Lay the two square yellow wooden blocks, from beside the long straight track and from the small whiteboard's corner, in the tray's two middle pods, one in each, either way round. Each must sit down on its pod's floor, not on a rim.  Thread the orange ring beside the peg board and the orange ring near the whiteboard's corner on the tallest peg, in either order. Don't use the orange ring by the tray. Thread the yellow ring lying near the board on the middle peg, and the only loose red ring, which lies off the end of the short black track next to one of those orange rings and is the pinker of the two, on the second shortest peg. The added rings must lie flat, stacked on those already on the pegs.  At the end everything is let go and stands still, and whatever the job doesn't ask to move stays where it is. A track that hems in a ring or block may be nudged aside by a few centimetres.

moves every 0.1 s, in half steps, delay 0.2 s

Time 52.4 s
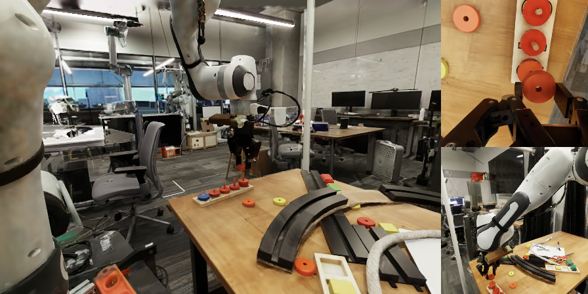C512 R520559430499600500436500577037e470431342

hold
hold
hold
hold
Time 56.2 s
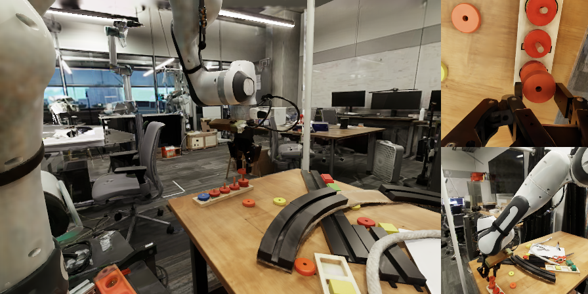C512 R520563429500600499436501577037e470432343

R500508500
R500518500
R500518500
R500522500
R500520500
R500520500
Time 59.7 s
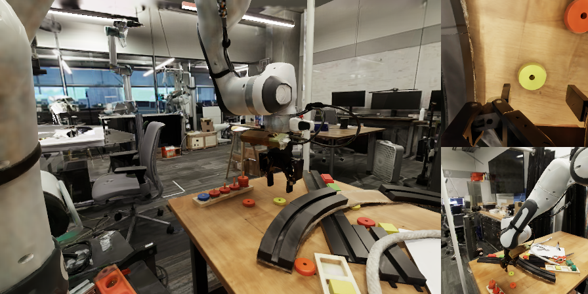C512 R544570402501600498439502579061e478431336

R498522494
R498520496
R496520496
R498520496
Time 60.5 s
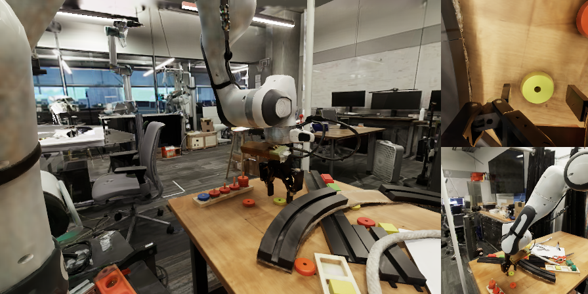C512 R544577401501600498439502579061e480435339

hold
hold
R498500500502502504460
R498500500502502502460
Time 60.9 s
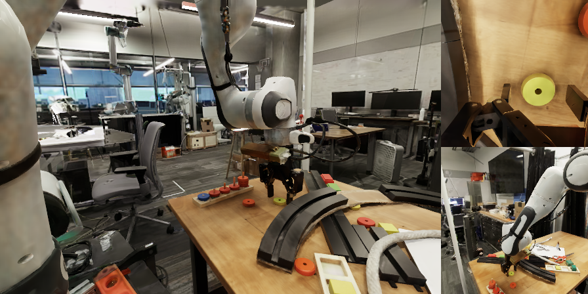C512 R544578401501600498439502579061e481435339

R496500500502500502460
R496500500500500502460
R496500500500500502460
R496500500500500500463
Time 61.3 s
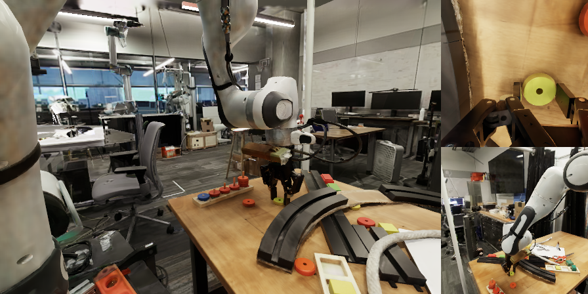C512 R544578401500600499439501580038e481435339

R496500500500500500463
R496500500500500500463
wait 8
R498474498
R498446498
R488406501
R478372502
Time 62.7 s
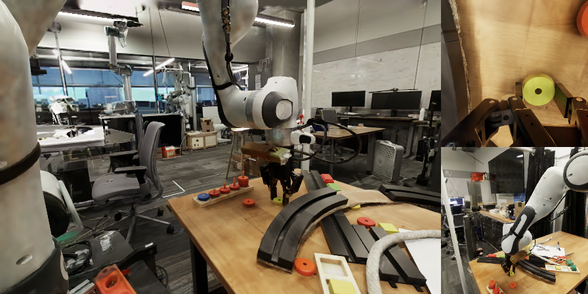C512 R544578401500600500439500579036e481434338

R448378506
R425398510
R413430511494504502490
R405458511494504502490
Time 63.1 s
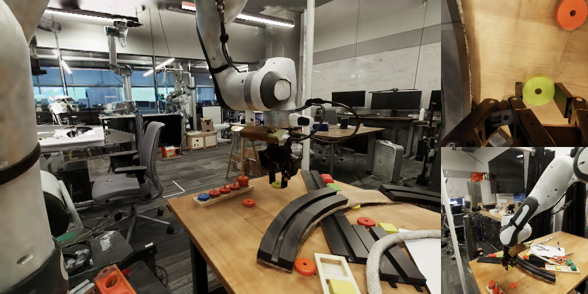C512 R542564405501600502439499579036e476429334

R405474511494504500490
R409480511494504500490
R411482513494504498490
R413480517494502496490
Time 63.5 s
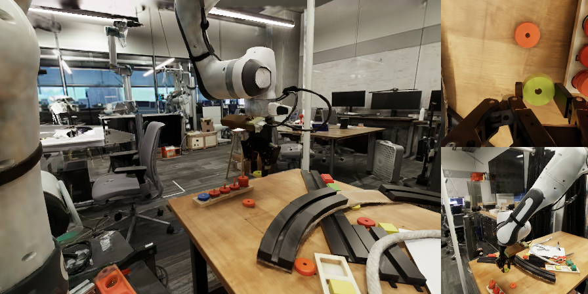C512 R528559409499600502439498579036e469424332

R417480516494502496490
R425490514496502496490
R437500511496504496490
R452508506496504496490
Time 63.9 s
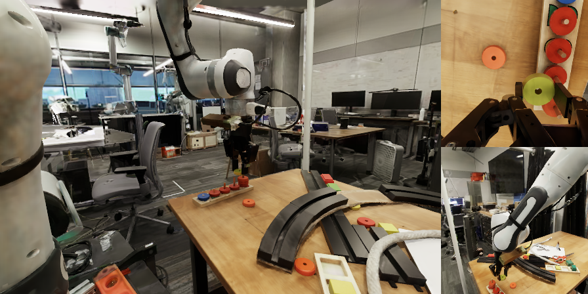C512 R513558414498600501439498579036e465423332

R466510505498504494490
R480508504498502494490
R492512503500502494490
R502514500500502494490
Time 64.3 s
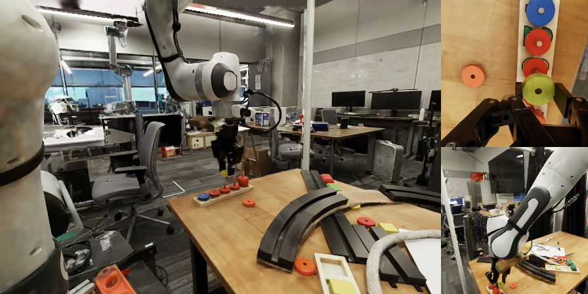C512 R504560416497600500439498580036e463423333

R506518502500502494490
R508522501498502494490
R508522503498502494490
R508522503498502494490
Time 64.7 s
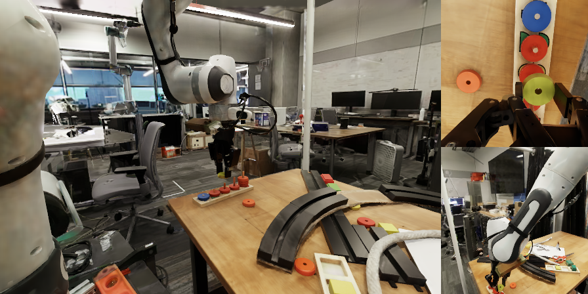C512 R502562416498600500440498580036e462423333

R508520505
R510514505
R510508505
R510504505
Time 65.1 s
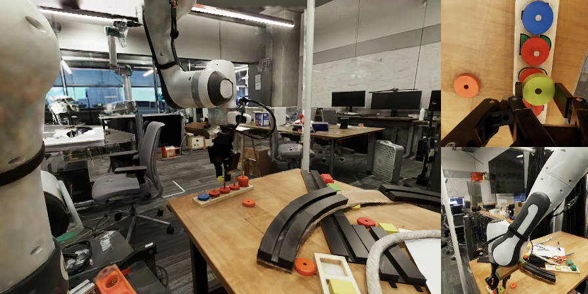C512 R502565416498600500440499580036e463424335

R512500505
R510500505
R510500503
R508500503
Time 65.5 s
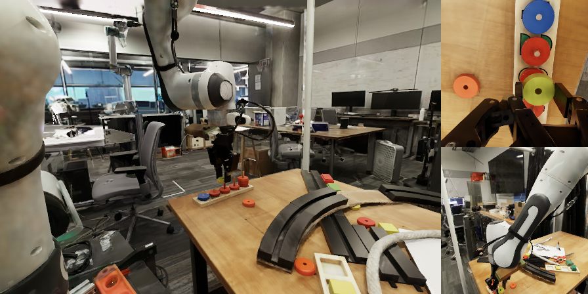C512 R502565416499600500440500580036e463424335

R506502504
R504502502
hold
hold
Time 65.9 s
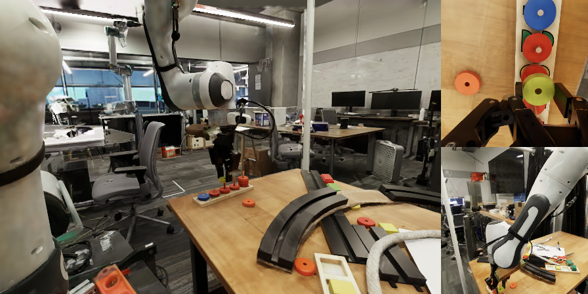C512 R503565416500600499440501580036e463424336

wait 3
R498500500
R498502502
hold
hold
R498504502
hold
hold
R500504500
hold
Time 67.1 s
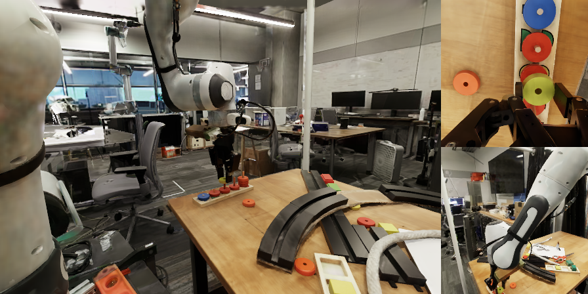C512 R503566417500600499440501580036e463425336

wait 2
R500502502
hold
R500504500
hold
R500504500
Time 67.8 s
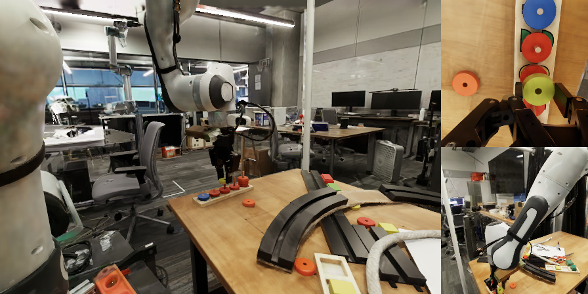C512 R503567417500600499440501580036e463425337

R500506500
R500508500
R500508500
R500508500
R500506500
hold
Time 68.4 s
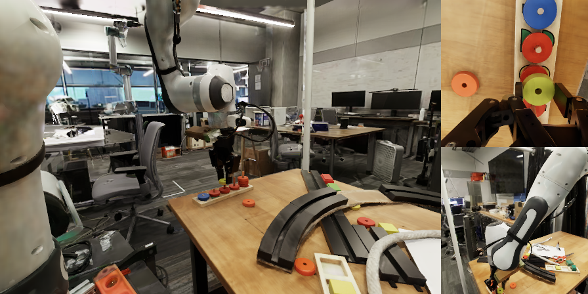C512 R503567417500600499440501580036e464425337

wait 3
R500504498
R500510498
R500516498
R500516498
R500518498
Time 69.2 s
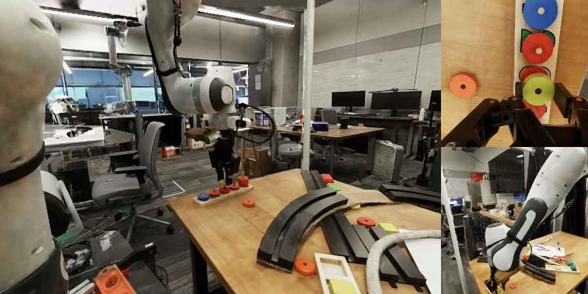C512 R503568417500600499440501580036e464426338

R500518500
R500512500500500500514
R500508500500500500510
R502504500500500500510
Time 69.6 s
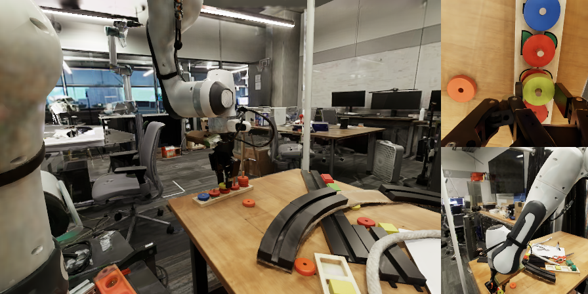C512 R503571417500600499440501580036e465427339

R502502500500500500506
hold
hold
R500474500
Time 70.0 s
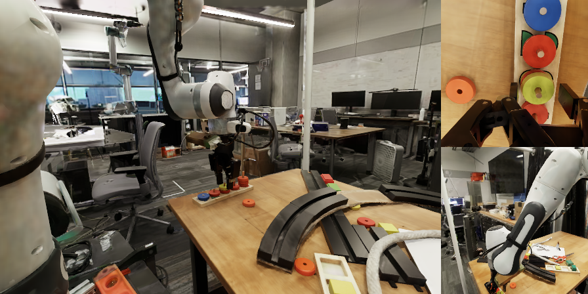C512 R503572417500600499440501580046e465427339

R500448500
R507408489
R512374475
R528394448496498502515
R543428427496498502515
R548468414496496504513
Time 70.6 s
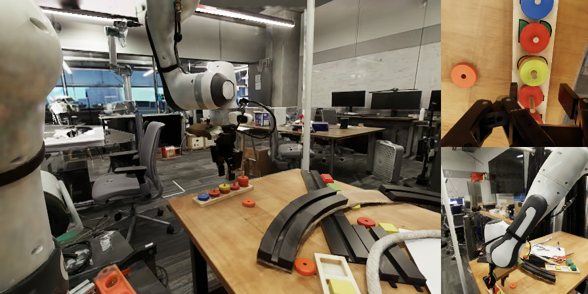C512 R505563419502600501441500581048e463425336

R547512408496496504500
R541536413496496506500
R534546425498496504500
R524558446500496504500
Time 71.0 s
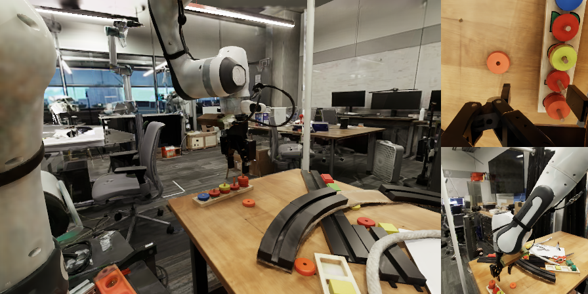C512 R515558410502600500441502581062e463421330

R515564463502496504500
R506564475502496504500
R503556482502496504500
R501542486
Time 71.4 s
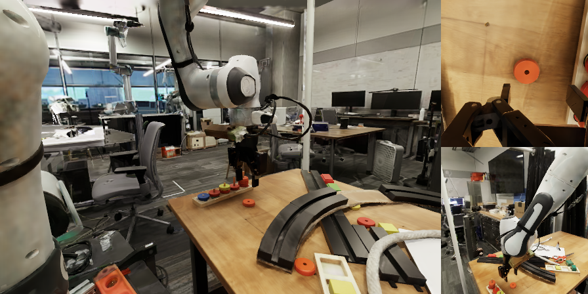C512 R520566402502600498441502580062e467423331

R499532490
R499526492
R500522494
R498520494
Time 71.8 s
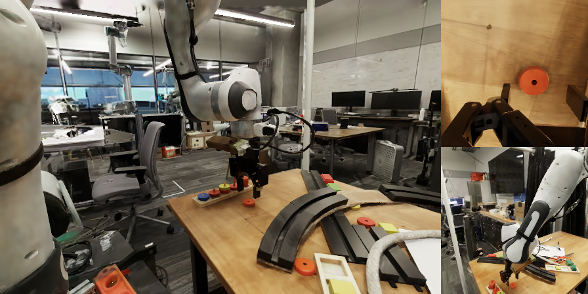C512 R520573400502600498440502580062e470426334

R498520496
R498520496
R500518496
R500514496
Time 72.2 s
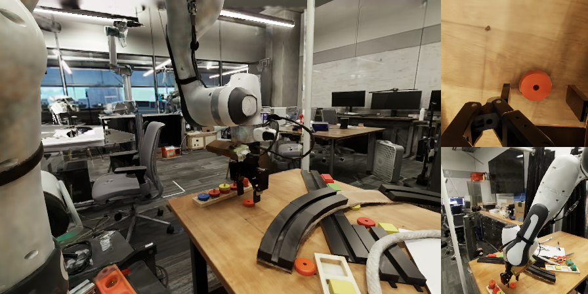C512 R520576400502600498440502580062e471427336

R500508498
hold
hold
hold
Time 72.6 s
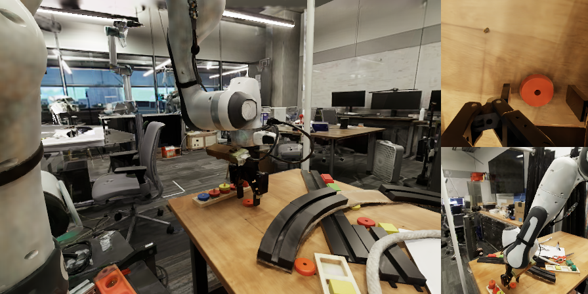C512 R520578400502600498440502580062e471428337

hold
hold
R500498498502498502460
R498498500500498502460
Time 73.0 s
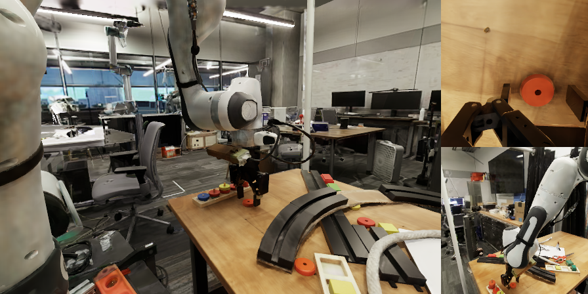C512 R520578400501600499440501580062e472428337

R496498500500500502460
R494498502500500500460
R496498500500500500460
R498498500500500500463
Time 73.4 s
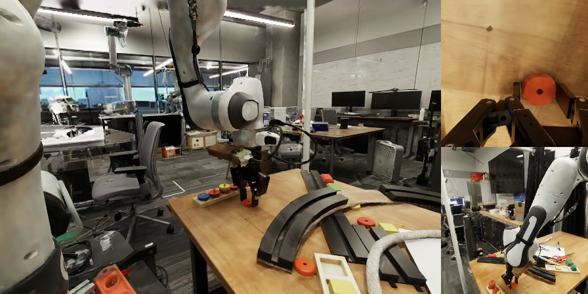C512 R521578399500600500439501579038e472428337

R498498498500500500463
R500498498500500500463
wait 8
R500470498
R498440498
R497400512
R494368523
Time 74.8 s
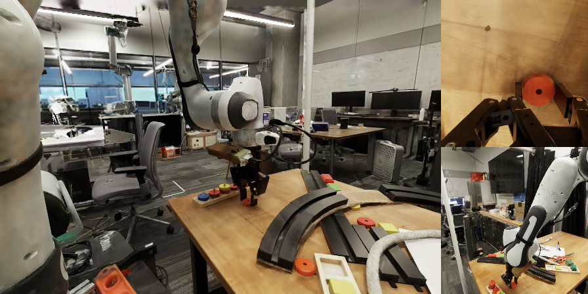C512 R521577400500600500439500579036e471427336

R490382547496502502490
R489408567
R486442583496504500490
R489476567494504500490
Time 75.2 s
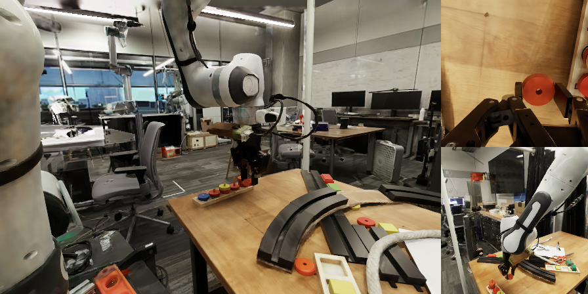C512 R521561405501600502439499579036e467423330

R491498569492504501490
R497510566492504501490
R501516568492502501490
R503516566492502501490
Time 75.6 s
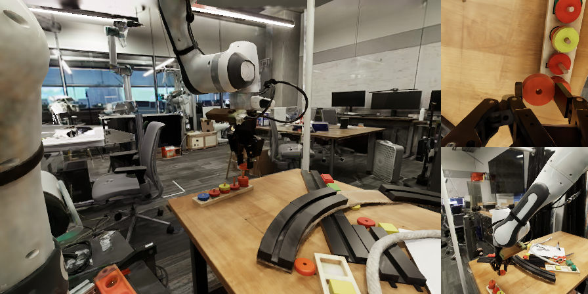C512 R519554415501600503439498579036e465422331

R502516556492502501490
R501522544492504501490
R503526534492504501490
R500528526492504499490
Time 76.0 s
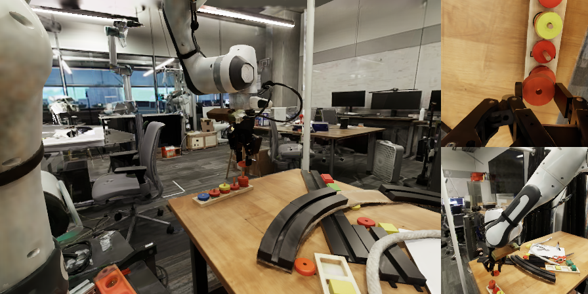C512 R519554423500600503439498579036e467425335

R500530522492504499490
R500528520492502499490
R499528518494502498490
R501526518494502498490
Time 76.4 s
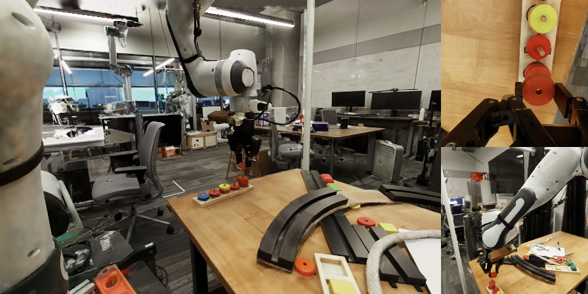C512 R519557426499600502439498580036e468428338

R501520514494502498490
R501516514494502498490
R501514512494502498490
R499512510494502498490
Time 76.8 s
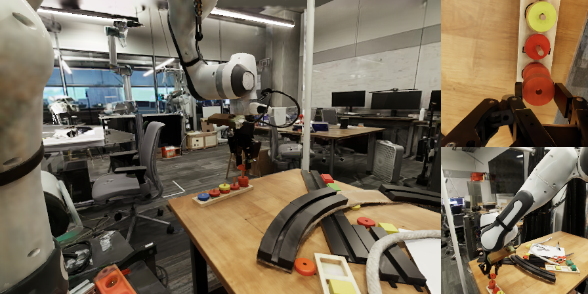C512 R519559427499600502439498579036e469429340

R499512508494502498490
R499512508494502498490
R498510506494502498490
R500508504
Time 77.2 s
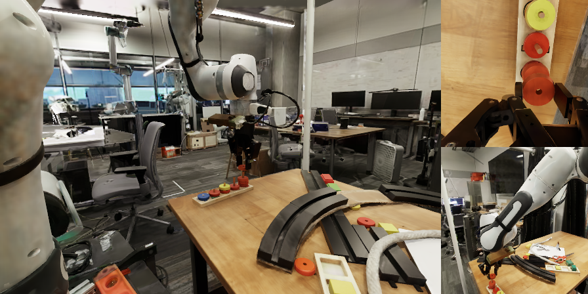C512 R519559428499600502439498580036e469430340

R504504500
R506500498
R506498496
R502496496
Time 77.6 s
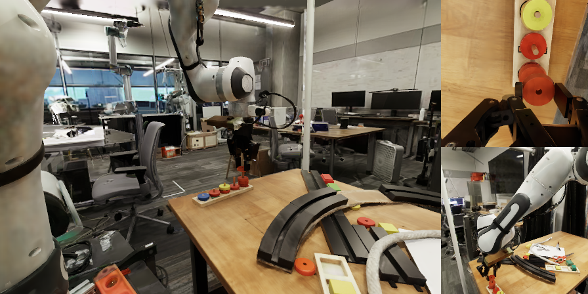C512 R519561429500600499440500580036e469431342

hold
R496498498
R496498498
R498498498
